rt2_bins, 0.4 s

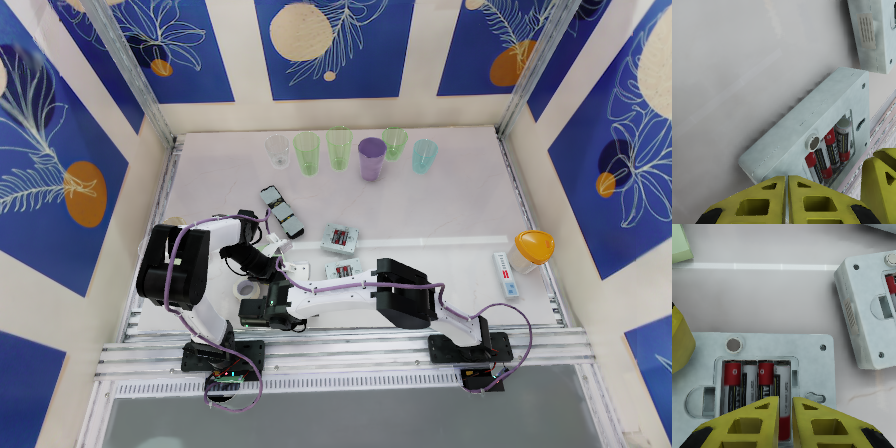R 139 103 56, 56 -13 -82, -5 -99 13, 5. L 176 160 39, -27 -61 -75, -32 -68 66, 0. Camera -203 24 971, 52 -1 -86, -3 -100 -1

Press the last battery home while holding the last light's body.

0 125 129 121 128 128 128 243 128 128 128 128 128 128 255
